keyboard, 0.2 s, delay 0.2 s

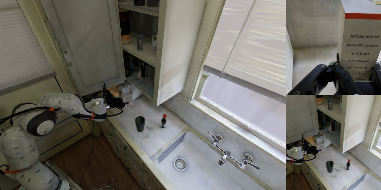R -148 824 843, 83 27 48, 50 0 -87, 37. Camera 1074, 0 66 75, 100 0 0

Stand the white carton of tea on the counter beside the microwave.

> d4 f50 s5 e2 x37
